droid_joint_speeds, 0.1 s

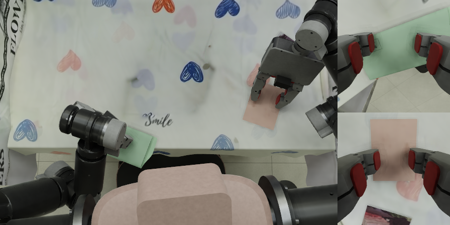R joints -51 86 -122 92 46 -129 74, 318 -325 26, -26 12 -96, 44 90 -1, 64. L joints -101 -122 -55 111 -156 130 22, 269 164 22, 9 -9 -99, -75 -67 -1, 90. Camera 81 16 1173, 19 -2 -98, -11 -99 0

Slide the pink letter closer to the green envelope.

[-0.03, -0.02, 0.00, -0.01, -0.03, 0.05, -0.05, 0.40, 0.00, 0.00, 0.00, 0.00, 0.00, 0.00, 0.00, 0.16]
